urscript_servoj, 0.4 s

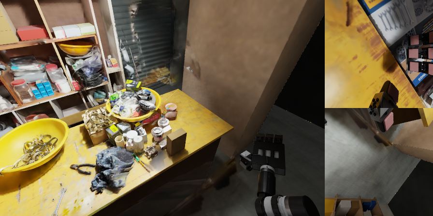R joints 97 -89 -99 -108 -61 48 32, 516 -474 145, 76 18 -62, 19 -98 -6, 117, tips -37 85 167, 69 210 227, 66 239 202, 64 257 170. L joints 94 53 91 94 43 -86 84, 320 831 27, 86 34 -38, 50 -71 49, 73, tips -25 -97 158, -8 -171 180, -14 -192 154, -13 -212 126. Torso joints 80. Base. Camera 112 -4 816, 78 -2 -62, -3 -100 0
servoj([1.6987, -1.5474, -1.7194, -1.8822, -1.0675, 0.8341, 0.5619]) # right
rq_move(0) # right
set_thumb([-0.037, 0.085, 0.167]) # right
set_index([0.069, 0.210, 0.227]) # right
set_middle([0.066, 0.239, 0.202]) # right
set_ring([0.064, 0.257, 0.170]) # right
servoj([1.6426, 0.9230, 1.5936, 1.6478, 0.7492, -1.5025, 1.4627]) # left
rq_move(102) # left
set_thumb([-0.025, -0.097, 0.158]) # left
set_index([-0.008, -0.171, 0.180]) # left
set_middle([-0.014, -0.192, 0.154]) # left
set_ring([-0.013, -0.212, 0.126]) # left
set_torso([0.080])
set_base([0.000, 0.000, 0.0000])

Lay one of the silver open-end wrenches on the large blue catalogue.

set_index([0.068, 0.210, 0.227]) # right
set_middle([0.066, 0.238, 0.202]) # right
servoj([1.5068, 0.9682, 1.6078, 1.5762, 0.7842, -1.5919, 1.6082]) # left
rq_move(103) # left
set_thumb([-0.024, -0.098, 0.157]) # left
set_index([-0.008, -0.171, 0.179]) # left
set_middle([-0.015, -0.193, 0.155]) # left
set_ring([-0.014, -0.212, 0.126]) # left
set_base([0.000, 0.000, 0.0050])
